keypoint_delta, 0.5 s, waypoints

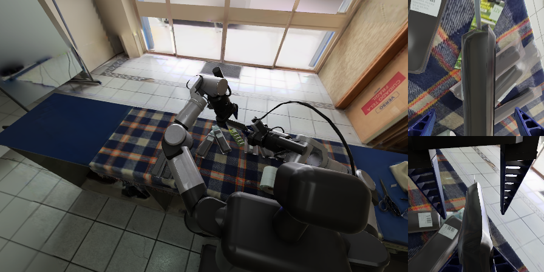R 200 606 521, -60 34 73, 67 -30 68, 23. L 150 627 576, 40 91 9, 64 -35 69, 76. Camera 800, 0 79 61, 100 0 0

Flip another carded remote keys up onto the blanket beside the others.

R501500500531507522468496475 L500500500503499503497502497
